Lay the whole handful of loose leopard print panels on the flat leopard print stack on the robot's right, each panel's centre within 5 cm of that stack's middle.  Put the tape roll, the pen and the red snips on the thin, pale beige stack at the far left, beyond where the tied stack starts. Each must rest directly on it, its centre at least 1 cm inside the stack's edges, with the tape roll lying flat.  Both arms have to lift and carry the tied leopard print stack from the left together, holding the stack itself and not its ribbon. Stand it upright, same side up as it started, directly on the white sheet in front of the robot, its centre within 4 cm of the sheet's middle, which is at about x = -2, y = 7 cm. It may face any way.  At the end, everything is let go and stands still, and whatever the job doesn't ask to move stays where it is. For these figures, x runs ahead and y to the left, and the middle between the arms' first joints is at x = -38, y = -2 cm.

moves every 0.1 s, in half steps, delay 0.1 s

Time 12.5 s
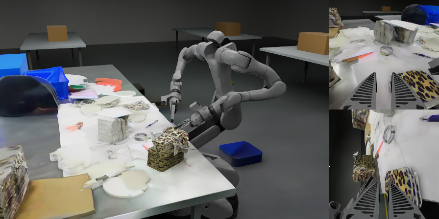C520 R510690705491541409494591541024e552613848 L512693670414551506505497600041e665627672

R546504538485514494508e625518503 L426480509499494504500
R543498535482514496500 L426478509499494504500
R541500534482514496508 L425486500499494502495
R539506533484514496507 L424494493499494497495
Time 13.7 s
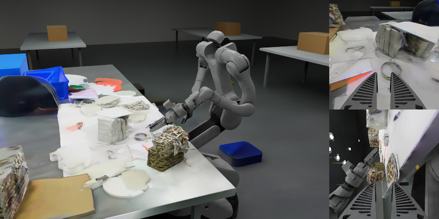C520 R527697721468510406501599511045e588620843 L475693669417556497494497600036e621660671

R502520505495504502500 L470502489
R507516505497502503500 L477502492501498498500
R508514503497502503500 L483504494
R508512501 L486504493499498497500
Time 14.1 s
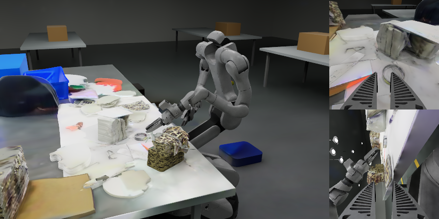C520 R527701723464507407500600507046e591625839 L470694668418557496493497600036e613662671

R506510500497500501500 L488502493e474504512
R506508500 L487502495501498498500e476504513
R508508501498502499500 L487502500
R511508500e514512484 L488502498
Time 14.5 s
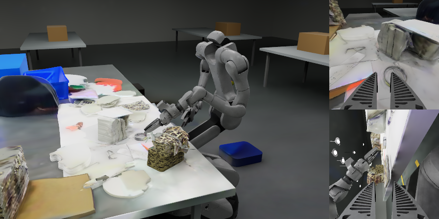C520 R527703723463505407499600506046e592627837 L468695667419558495492498600036e610662672

R510506497 L492502497
R509502499
R511502498
R511502498
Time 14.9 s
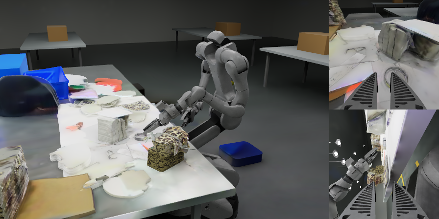C520 R527703723462504408499600505046e594628836 L467695666419558494491498600036e608663672

R511502498
R511502498
R507502498
R504502500
hold
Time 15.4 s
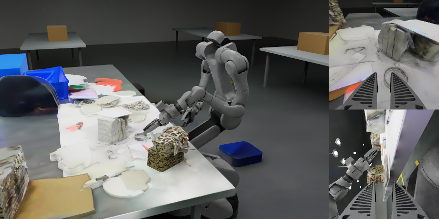C520 R528704723462505407499600505046e594628835 L466695666419558495491497600036e608663672

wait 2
R494508483497498501500 L480516501500500496500
R487514465 L463532503498498495500
R474508454 L461534503
R474502454 L470534500
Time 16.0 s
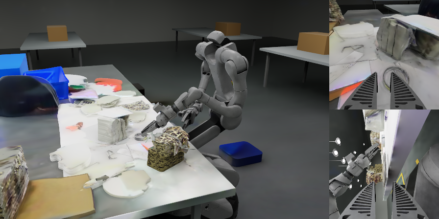C520 R527706719463504407499600504046e593631833 L463700667421561494491498600036e604663672

R477500458 L482530496
R479498458 L490526498
R485496471 L494516498
R489496483 L498510499
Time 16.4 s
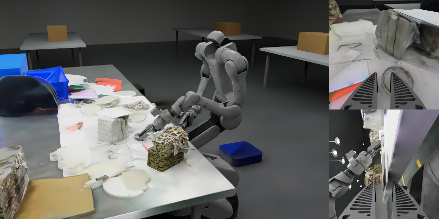C520 R524706712463504407499600504046e592636830 L459706667421560494491498600036e603663673

R495498492500498500460 L500504500500500500464
R498498495500498500460 L500502500500500500464
R496498499500500500473 L501502498500500500485
R494498498500500500491
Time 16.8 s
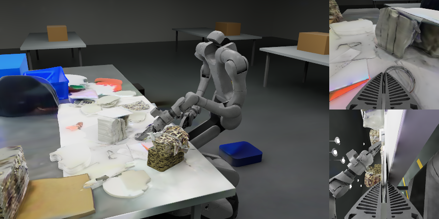C520 R524706710464504407499600504009e592636829 L459707667421560494491498600004e603663673

R494500500500500500492
R496500500500500500493
R496500500500500500493
R496480500 L500480500
R497460501 L500460500
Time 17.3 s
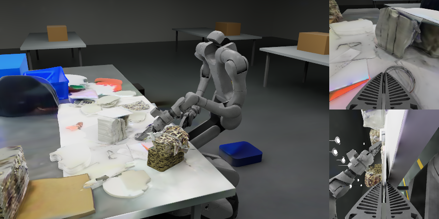C520 R523705710464504407499600504007e592636830 L459706667421561494491498600004e602663673

R504444501 L498438499
R505436504 L496428499
R503460503e516474514 L496452499
R506488502e515490501 L497480497
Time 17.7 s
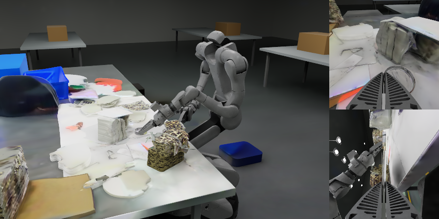C520 R522695710464503407499600504007e592631834 L459696667421561494491498600004e598663672

R506500500 L499496497
R504500501 L499496497
L499496497
hold
hold
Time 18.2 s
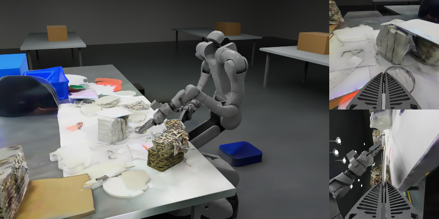C520 R523694710464504407499600504007e594629834 L459695667421561494491498600004e597663671

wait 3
R490494526500504500494 L489474490499500504497
R480490554503508499494 L479448477498500510497
R477490564503510497494 L475436470497498514497
R478490566501510496494 L473436469499498515497
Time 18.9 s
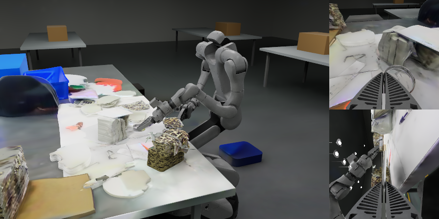C520 R520693717461504408499600505007e594626837 L456689664418557493491499600004e595663670

R477490568501510498494 L472434466500498513497
R478492566503510499494e512466513 L474436467500498513497
R478494566503512497494e516466510 L479448458498498510497
R480492567501512496494 L481456446499496508497
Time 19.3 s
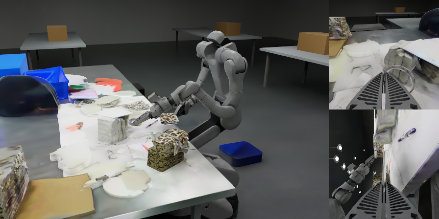C520 R514690730455506411500600506007e595619841 L452677657414550491489498599004e592663667

R481492563501510496494 L483458443499496508497
R480494565501510496494 L489472438500494504497
R480492565501510496494 L493482431501492503497e481496487
R478494565501510496494 L494490434500494500497e481496487
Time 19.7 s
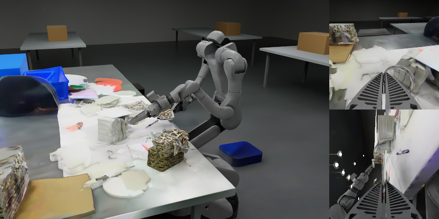C520 R509688744448507415501600507007e597613843 L449670644412547487485498599004e589662663

R477496564501508496494 L498496431501494498497
R474496565501510496494 L501500428501492496497
R475494563501510496494e513484500 L501502428501492496497
R473496562501510496494e513490499 L500502432501492498497
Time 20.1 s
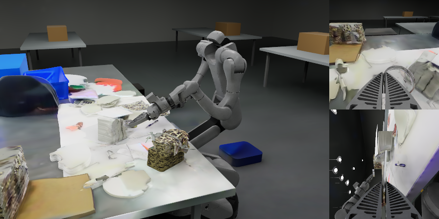C520 R503686757443509418503600509007e597608845 L449669629414548483479498598004e586661659

R468498563501510496494 L500502430501492498497
R466498562501510498494 L501502432501494496497
R465498562501510498494 L500502430501494496497
R463500561501510496494 L500502430501492498497e482490479
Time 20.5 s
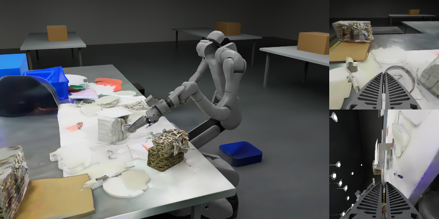C520 R497685769438510422505599509007e597606845 L450670615416550478474498596004e583659653

R463500559501510496494 L500502432501492498497e483492483
R462500556501508498494e501508498 L498500429501492498497
R458502557501508498494e500514496 L500498425501492498497
R453500557501510498494 L500498423501492498497
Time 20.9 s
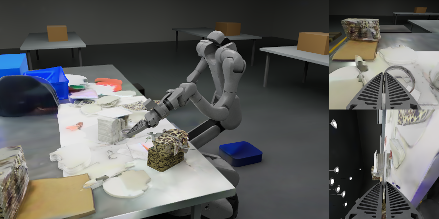C520 R490685781434513426507599510007e596606845 L450671601419552474468498595004e580657648

R450500554503510499494 L499500427501492498497
R448504553503510499494 L498498429499492497497
R449504552501510498494 L498498429501494498497
R449502552501508498494 L499498427501494498497
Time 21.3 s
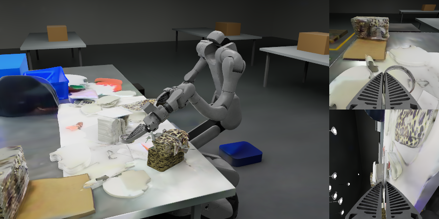C520 R481686793429515431509599511007e594608846 L451672586422554469462498593004e577654643

R447502551500508500494 L500498425501492498497e479482477
R447502551500508500494e479524499 L498496429501492498497e475482480
R445502550500508500494 L499500427501492498497
R442500553500510500494 L500504425499494497497
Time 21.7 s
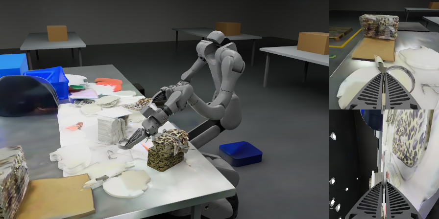C520 R472687804425516436511599512007e589611846 L452672572425556466457498590004e573650637

R445500550501510498494 L502506424499494497497
R445500550501508498494 L503510427501494496497
R445500552502508501494 L504516431503494497497
R445500550502508501494 L503518433501494496497e480478480
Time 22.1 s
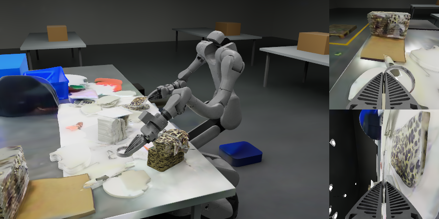C520 R462688815421518441513598512007e584614847 L453675557428559462453499588004e571646632

R451508546501508498494 L504526436502494494497e482478480
R452514544501508498494 L506534438504496495497
R453514542500508500494e465534491 L508534437504496495497
R466520524e471538487 L509538441504496495497
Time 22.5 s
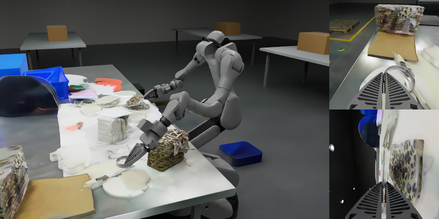C520 R453691825418520446515598512007e577618847 L455682545433563461449499586004e568641627

R481528506 L508540443504496495497
R488528498 L509542446502496494497
R488512498 L506542453501498496497
R490498498 L504538465503498497497
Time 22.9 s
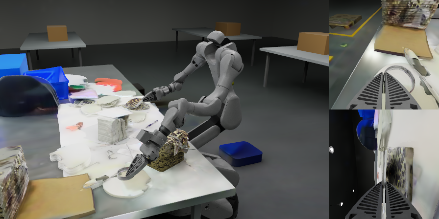C520 R450697828418520447516598512007e573624844 L457691534437567461447499585004e566635622

R495498496 L504532472
R498500495 L500524477
R497500497 L501516485500500500497
R497500497 L498514493
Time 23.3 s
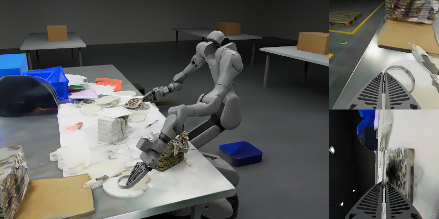C520 R450696828417519447515598512007e573624844 L458698529438569462447499585004e565632619

L498514495
L498514499
L499512497
L498512499
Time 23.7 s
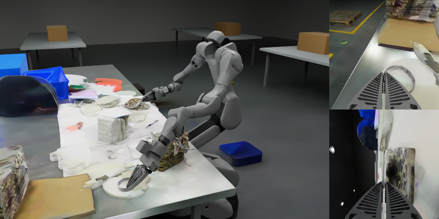C520 R449696827418519447515598512007e572624844 L458701529438569461447499585004e564631619

L497514501
L497512501
L497512501
L497508501
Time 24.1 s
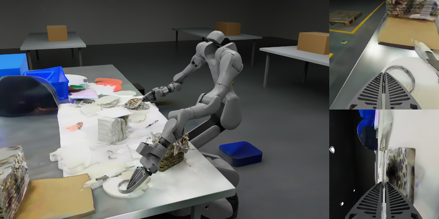C520 R449696827418519447515598512007e572625844 L458703528438568461447500585004e565631619

L499504502
hold
L499504502
L499504502
hold
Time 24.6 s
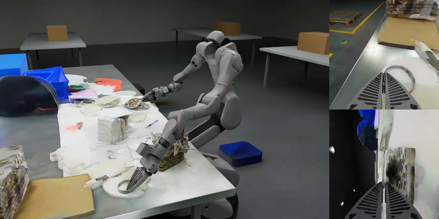C520 R449696827418519447515598512007e572625844 L458703528438568461447499585004e565631619

hold
hold
R500500500500500500518 L499502502500500500523
R500500500500500500518 L499502502500500500523
R500500500501500498514 L500502500500500500517
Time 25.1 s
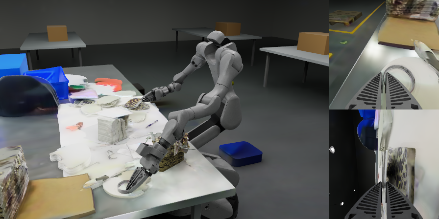C520 R449696827418519447515598512016e572624844 L458704529438568462447499585016e565631619

hold
hold
L501496498
hold
